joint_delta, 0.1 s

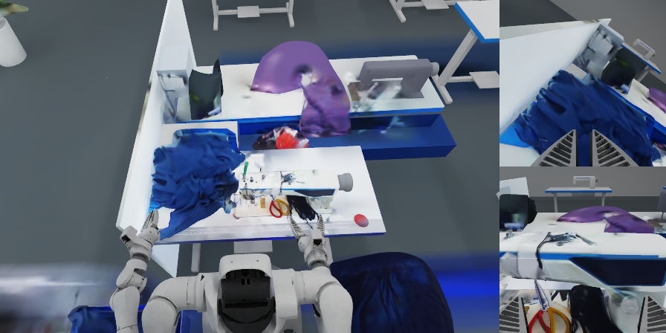R joints -129 1 9 -164 7 -17 4, 335 -256 230, 93 0 -37, 0 -100 0, 119. L joints 108 12 -43 -143 -75 30 3, 400 408 214, 93 -1 -36, 20 -82 54, 13. Camera -149 -23 1415, 54 0 -84, -4 -100 -2

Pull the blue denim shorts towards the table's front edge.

L532482516510553481465508
